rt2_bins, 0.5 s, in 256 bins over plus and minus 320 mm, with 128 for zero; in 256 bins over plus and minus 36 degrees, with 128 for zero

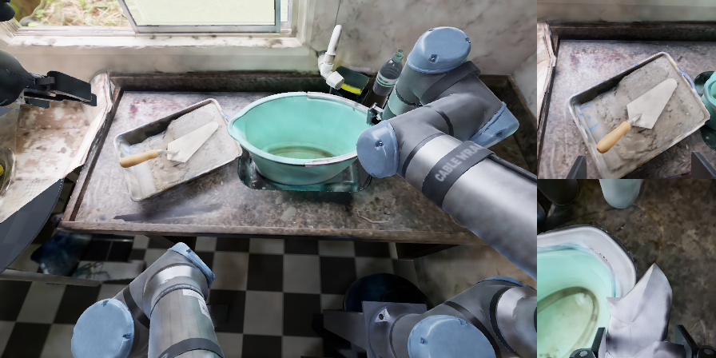R 471 -285 172, 15 -14 -98, -66 -75 1, 62. L 376 373 403, 47 -2 -88, 2 -100 3, 87. Camera 68 -2 743, 43 4 -90, 4 -100 -3

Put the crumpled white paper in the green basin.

0 131 143 131 127 120 130 188 128 128 128 128 128 128 1
